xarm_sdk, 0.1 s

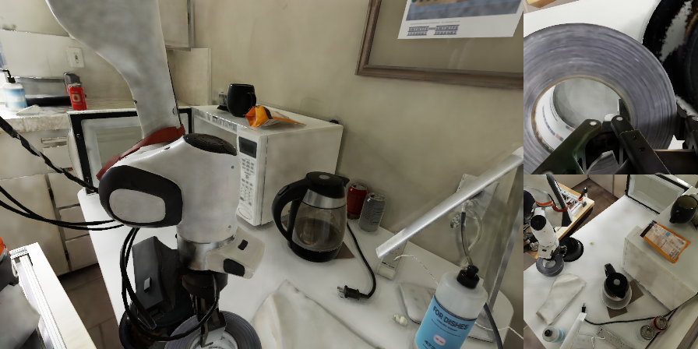R 255 -213 46, -4 1 -100, 36 93 -1, 41. Camera 69 -478 483, 70 60 -39, 67 -74 7
arm.set_servo_cartesian([254.7, -213.4, 46.4, -179.5, -2.2, 159.0])
arm.set_gripper_position(398)

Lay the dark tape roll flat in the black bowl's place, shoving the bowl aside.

arm.set_servo_cartesian([256.1, -221.3, 57.5, -180.4, 0.0, 158.5])
arm.set_gripper_position(3)
